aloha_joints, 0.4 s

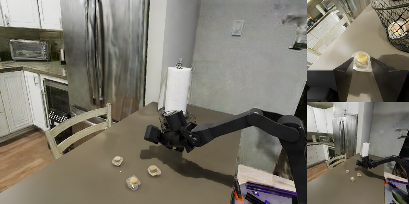R joints -4 115 77 7 20 44, 553 -96 59, 78 -39 -48, -61 -64 -47, 31. Camera 249 542 496, 43 -83 -35, -88 -48 6
[-0.069, 2.009, 1.338, 0.130, 0.345, 0.763, 0.36]

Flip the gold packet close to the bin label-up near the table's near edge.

[-0.070, 1.933, 1.255, 0.132, 0.301, 0.965, 0.32]
